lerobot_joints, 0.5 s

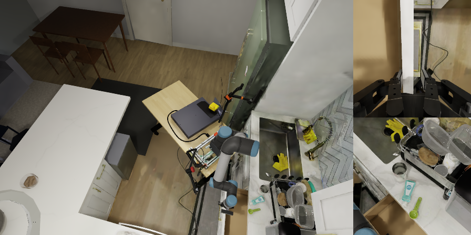R joints -234 -53 109 -146 -89 -3, 447 -388 -59, 1 0 -100, -78 -63 -1, 34. Camera 380 -864 1732, -43 34 -84, 61 79 0
{"j1.pos": -234.3, "j2.pos": -52.7, "j3.pos": 109.0, "j4.pos": -146.3, "j5.pos": -89.5, "j6.pos": -3.0, "grip.pos": 40}

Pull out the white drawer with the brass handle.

{"j1.pos": -238.6, "j2.pos": -53.2, "j3.pos": 110.3, "j4.pos": -146.9, "j5.pos": -89.7, "j6.pos": -7.2, "grip.pos": 40}
